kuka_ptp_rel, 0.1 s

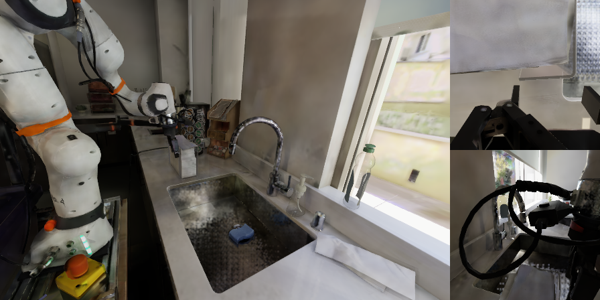R joints 27 -16 12 -154 -2 146 -141, 348 265 152, 16 3 -99, 1 -100 -3, 70. Camera 179 -613 490, 43 84 -33, 89 -44 5

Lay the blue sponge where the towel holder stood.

PTP_REL {A1 -0.79, A2 -2.92, A3 -1.14, A4 -0.26, A5 0.22, A6 -3.30, A7 0.86}
GRIP(69.6)
